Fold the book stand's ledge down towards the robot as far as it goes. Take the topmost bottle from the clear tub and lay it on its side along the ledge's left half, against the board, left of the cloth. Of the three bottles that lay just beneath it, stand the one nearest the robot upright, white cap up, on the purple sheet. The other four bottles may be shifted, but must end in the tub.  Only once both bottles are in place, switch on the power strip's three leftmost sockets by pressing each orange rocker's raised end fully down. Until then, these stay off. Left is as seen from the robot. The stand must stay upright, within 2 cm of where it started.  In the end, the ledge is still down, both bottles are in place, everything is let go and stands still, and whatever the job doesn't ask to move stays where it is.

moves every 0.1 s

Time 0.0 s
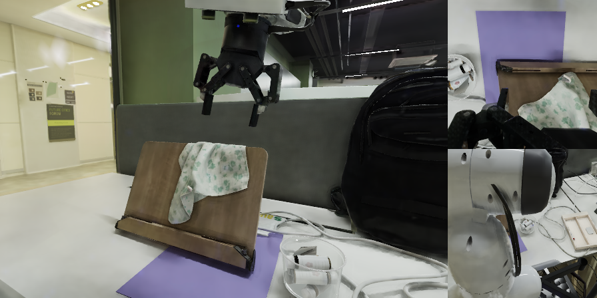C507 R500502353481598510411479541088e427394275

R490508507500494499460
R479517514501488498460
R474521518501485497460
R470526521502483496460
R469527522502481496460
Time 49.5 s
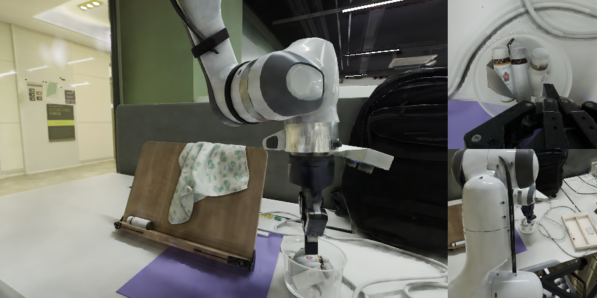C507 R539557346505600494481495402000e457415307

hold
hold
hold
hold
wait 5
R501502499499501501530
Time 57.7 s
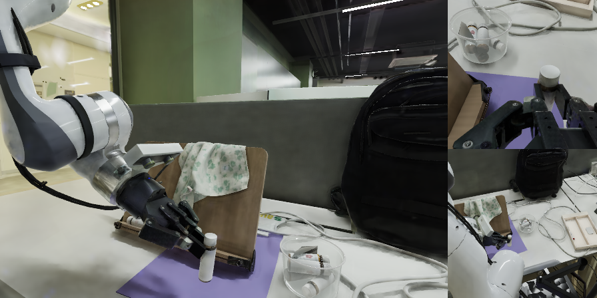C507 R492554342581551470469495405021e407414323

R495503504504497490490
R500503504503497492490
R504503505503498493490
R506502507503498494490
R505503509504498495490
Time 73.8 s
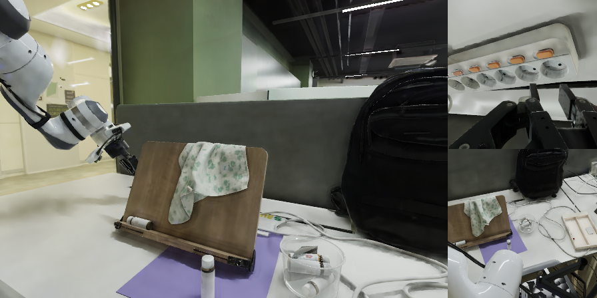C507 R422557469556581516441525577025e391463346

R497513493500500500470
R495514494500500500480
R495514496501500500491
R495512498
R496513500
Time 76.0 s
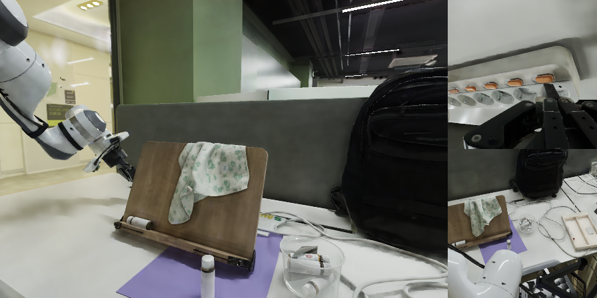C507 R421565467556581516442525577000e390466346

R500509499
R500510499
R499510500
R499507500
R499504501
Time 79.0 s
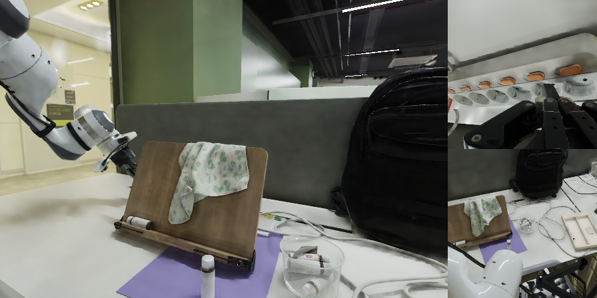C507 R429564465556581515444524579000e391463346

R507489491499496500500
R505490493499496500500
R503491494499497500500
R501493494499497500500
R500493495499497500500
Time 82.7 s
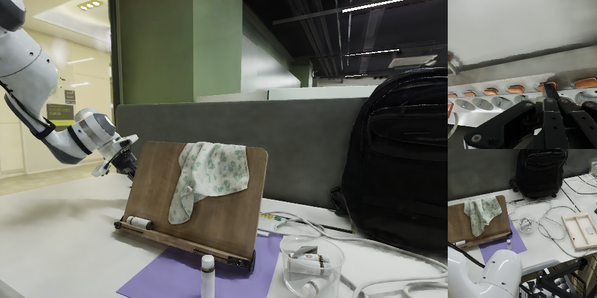C507 R431567462556581516440526576000e390460345

R498507502
R499506501
R499506500
R501505499
R501505498
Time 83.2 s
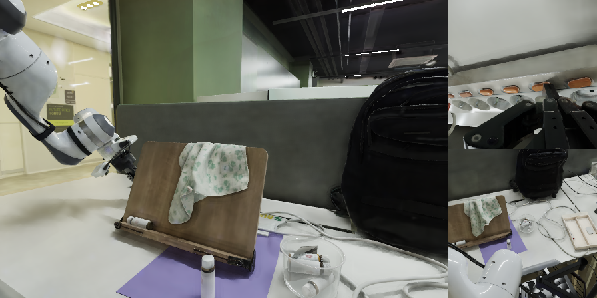C507 R430567463556581517441525577000e390461345

R502505497
R502505497
R502505497
R502505497
R502505497
R502505497
R502500497
R502495498
R501490498
R501485499
R501480499
R501475499
R507473496
R513473492
R519477487
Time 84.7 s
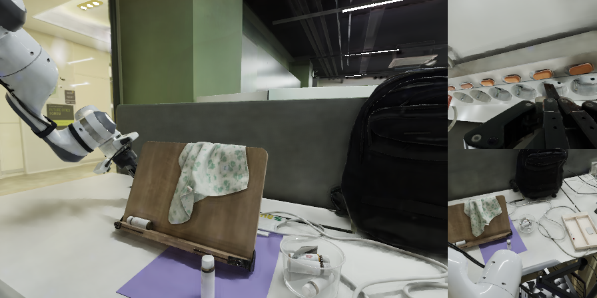C507 R432564464557580518441524577000e390460345

R522482483
R519485483
R516489484498499502500
R513491486498499502500
R511492487497498502500
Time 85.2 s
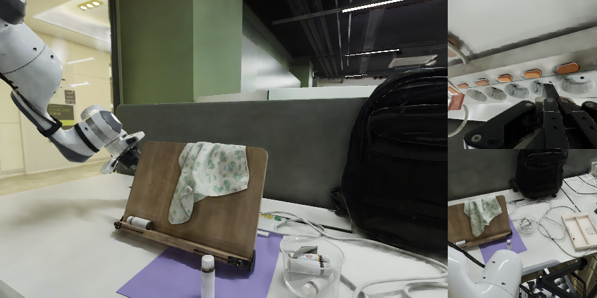C507 R439564462558580517443524578000e391458345

R508491488497498502500
R505492490498498502500
R503494491498498502500
R502495492498498502500
R501496493498498502500
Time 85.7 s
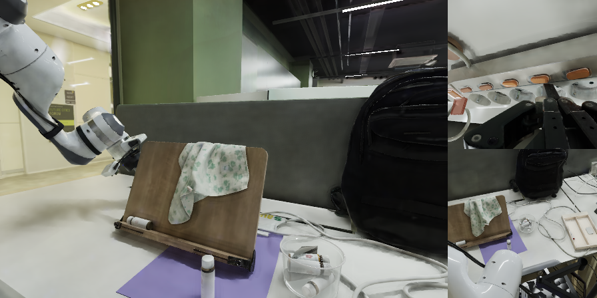C507 R440566460557580517443525578000e392458345

R500494494498498502500
R500493495498498502500
R499493495498498502500
R499493495498498502500
R499493495498498502500
R499493495498498502500
R499493495498498502500
R499493495
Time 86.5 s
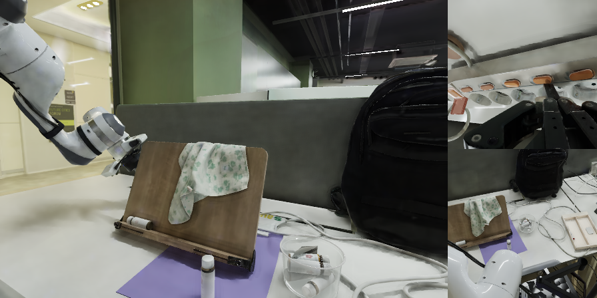C507 R441565460557580517442525577000e392457345

R498494496
R497496497
R497499498
R499502499
R500503499
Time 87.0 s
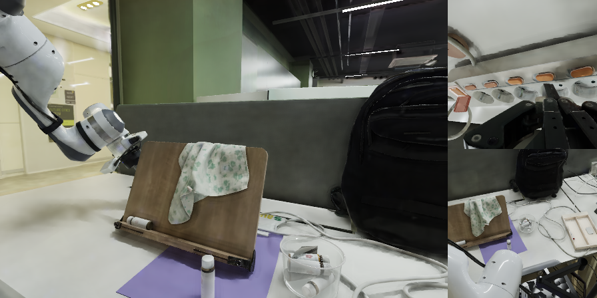C507 R440564459556582516441525577000e392455344

R501502500
R501501502
R501501502
R501500503
R501500502
R501500502
R501500502
R501500502
R500503502
R500506501
R500509501
R500511501
R500513501
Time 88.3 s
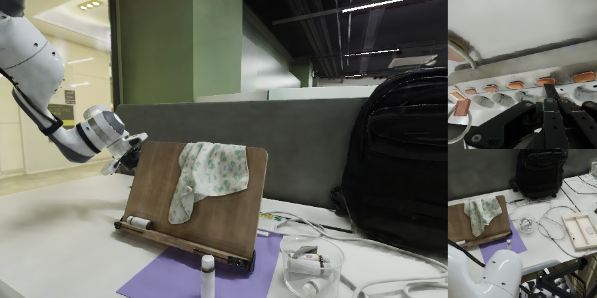C507 R440565458555582516441525577000e392455344

R499513501
R499510502
R499507502
R499506502
R499506502
R499506502
R499506502
R499506502
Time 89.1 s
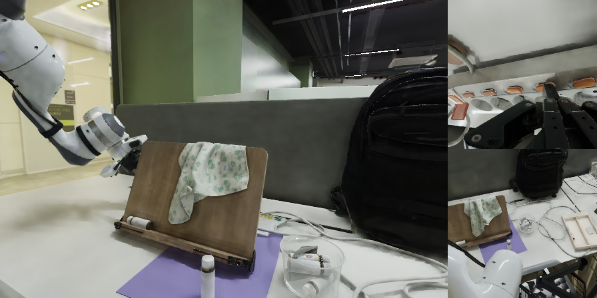C507 R440567458555582516440525576000e392456344

R500506501
R500505500
R501505499
R502505499
R502505498
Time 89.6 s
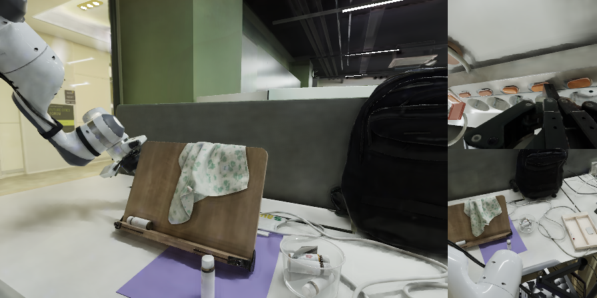C507 R439567459555582517440525576000e391457345

R503504498
R503504497
R503504497
R502499498
R502494498
R501490499
R501485499
R500479500
R498473500
R490466502
R482460502
R474457502
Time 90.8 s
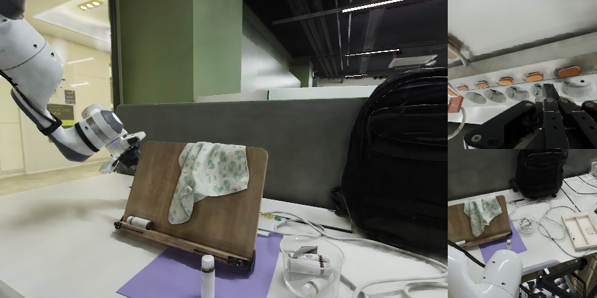C507 R437563461555582518440524577000e391456344

R468456501
R476464498
R486472496
R497480494
R502483494
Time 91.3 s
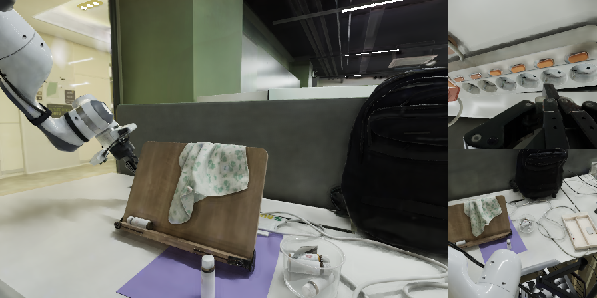C507 R429557462554582518440524576000e389453343

R503484494
R502484494
R501485495
R499488495
R498493495
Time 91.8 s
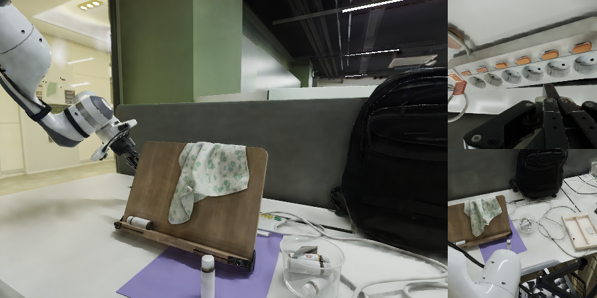C507 R430553462556581516441525577000e389452342

R499499495
R501502496
R502503497
R502502500
R501500501
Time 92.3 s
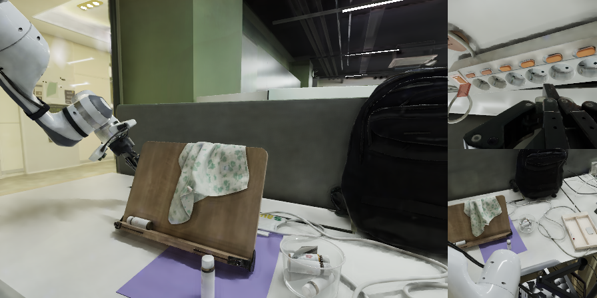C507 R430553460556582515442526577000e388451342

R499499503
R499499503
R499499503
R500500502
R500500502
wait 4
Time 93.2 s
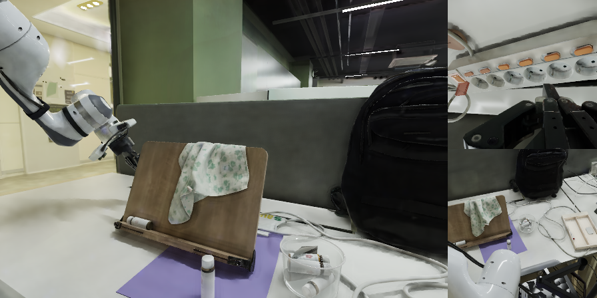C507 R430553461556582516441525577000e388450341

R495492499500500499540
R488482497500500499540
R482474495500500499540
R478468491500501500540
R484475490499502500540
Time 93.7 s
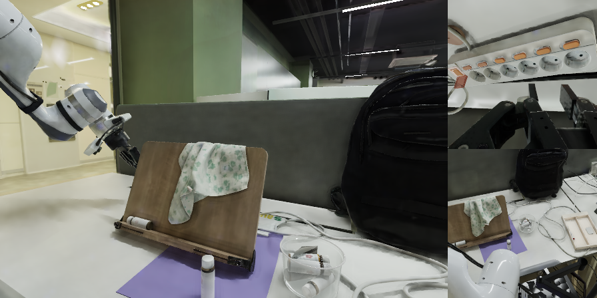C507 R425547462555581518440524576038e386448340

R492484489498502500540
R499493491498502499540
R503498492498502499536
R503500494498502499526
R502499495498502499516
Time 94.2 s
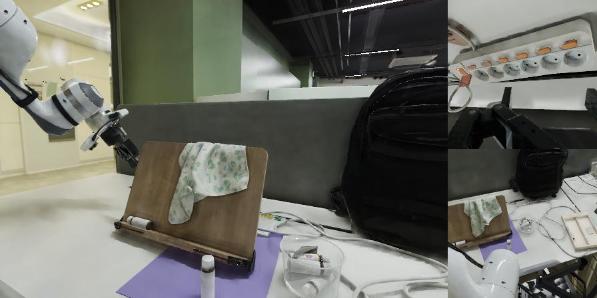C507 R424544460555582517440524576085e385445338

R501498497499501499506
R499498498
R499498500
hold
hold
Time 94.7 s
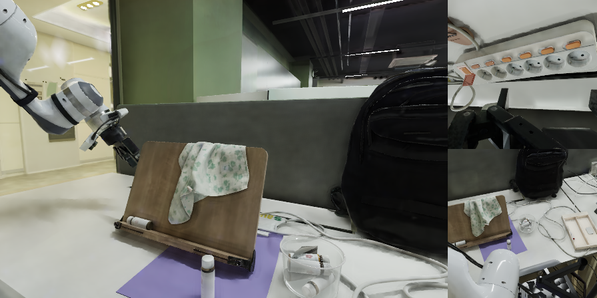C507 R424543459556581516441526576088e385445338

hold
hold
hold
hold
hold
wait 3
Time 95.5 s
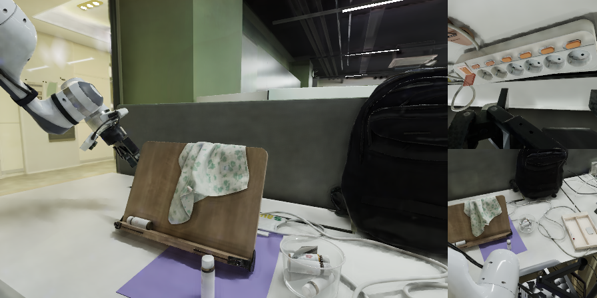C507 R424543459556581516441525577088e385444338

hold
hold
hold
hold
hold
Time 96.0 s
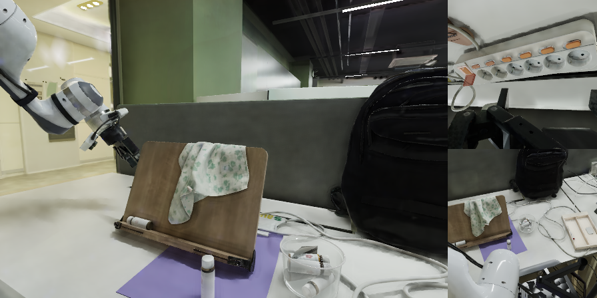C507 R424543459556581516441525577088e385444338

done
